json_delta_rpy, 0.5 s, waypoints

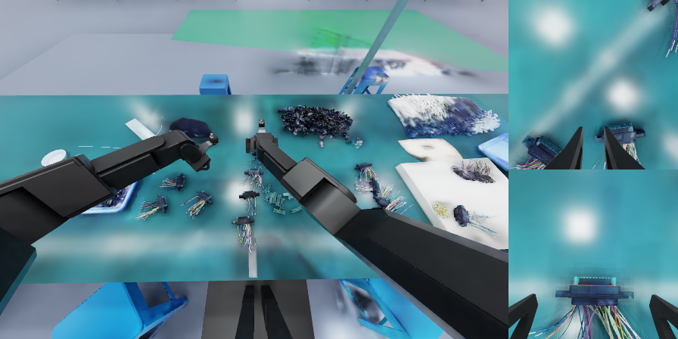R 669 -10 68, 50 0 -87, 3 -100 1, 100. L 520 223 130, 12 -12 -98, -70 -71 0, 18. Base. Camera 219 25 628, 50 0 -87, 0 -100 0

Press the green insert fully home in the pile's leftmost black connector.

{"right": {"position": {"x": -27.5, "y": -59.1, "z": 43.2}, "rotation": {"roll": -0.2, "pitch": 4.1, "yaw": -0.2}}, "left": {"position": {"x": 0.1, "y": 0.2, "z": -0.2}, "rotation": {"roll": 0.0, "pitch": 0.0, "yaw": 0.1}, "grip": 0.20}, "base": {"forward": 0.0, "left": 0.0, "turn_left": -0.1}}
